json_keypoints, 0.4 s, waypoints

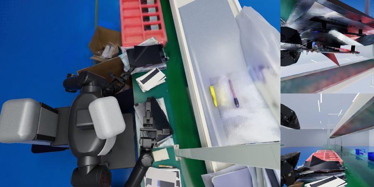R 303 154 308, 12 99 -1, 0 -1 -100, 54. L 247 535 90, 72 70 3, -3 -2 100, 9. Camera 226 -150 1214, 3 36 -93, 100 -9 0
{"right": {"points": [288.4, 35.3, 308.6, 303.3, 154.6, 345.0, 303.0, 154.2, 270.9]}, "left": {"points": [160.9, 451.0, 86.0, 246.3, 534.5, 104.6, 247.1, 535.1, 75.8]}}

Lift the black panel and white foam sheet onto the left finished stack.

{"right": {"points": [288.3, 35.4, 308.5, 303.3, 154.7, 344.9, 303.0, 154.2, 270.5]}, "left": {"points": [159.8, 450.5, 83.9, 245.5, 534.1, 96.9, 245.9, 534.4, 76.9]}}
